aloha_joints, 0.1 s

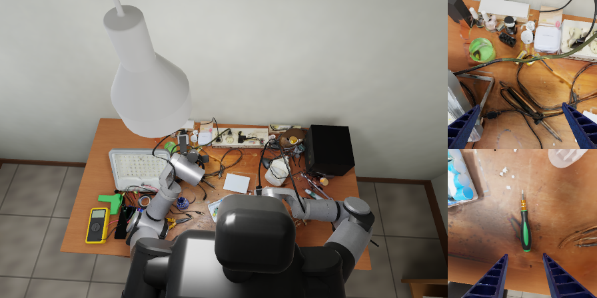R joints -51 -48 63 -136 -54 98 -11, 215 -116 101, 11 2 -99, 21 -98 0, 46. L joints -31 24 -13 -120 10 106 50, 448 207 177, 56 11 -82, 20 -98 1, 103. Camera -20 29 1246, 44 3 -90, 6 -100 0
[-0.535, 0.416, -0.228, -2.101, 0.174, 1.857, 0.873, 1.00, -0.898, -0.833, 1.098, -2.366, -0.942, 1.704, -0.184, 0.44]

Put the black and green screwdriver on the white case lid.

[-0.572, 0.402, -0.229, -2.057, 0.177, 1.885, 0.865, 1.00, -0.937, -0.833, 1.146, -2.350, -0.961, 1.674, -0.154, 0.44]
